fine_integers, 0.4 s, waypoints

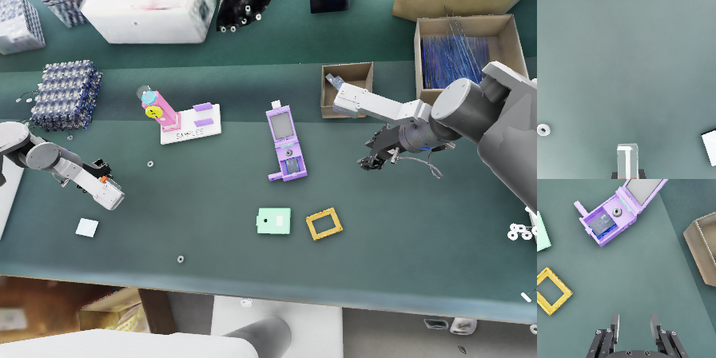R 430 -280 113, 18 38 -91, 91 -42 0, 37. L 395 387 39, 9 15 -98, -85 53 0, 24. Camera 152 -204 737, 33 19 -92, 6 -98 -18
42984,-27991,11261,-24119,-15348,-5338,3680,39527,38697,3867,-14524,26066,1241,2370

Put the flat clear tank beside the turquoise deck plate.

42985,-27993,11263,-24123,-15345,-5328,3715,37828,32242,3981,-8240,28581,687,1084
